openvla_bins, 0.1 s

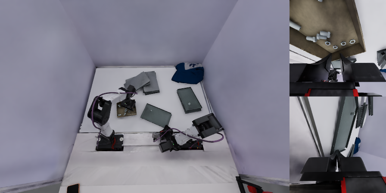R 172 245 953, -32 -43 84, 1 -89 -45, 0. L -104 105 1010, 1 49 87, 40 -80 45, 30. Camera 969, 0 -50 -87

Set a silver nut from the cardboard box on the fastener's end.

128 127 128 128 128 128 0 128 128 128 128 128 128 89
